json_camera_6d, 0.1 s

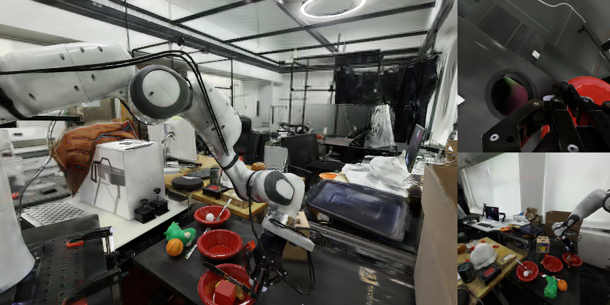R 68 370 581, -42 82 -40, -90 -43 8, 14. Camera 564, 1 -98 -21
{"arm": {"position": [0.068, 0.370, 0.581], "rotation": [0.104, -0.390, -0.915, -0.901, -0.427, 0.080], "gripper": 0.014}}

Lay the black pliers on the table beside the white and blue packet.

{"arm": {"position": [0.067, 0.369, 0.581], "rotation": [0.104, -0.391, -0.914, -0.900, -0.428, 0.080], "gripper": 0.000}}
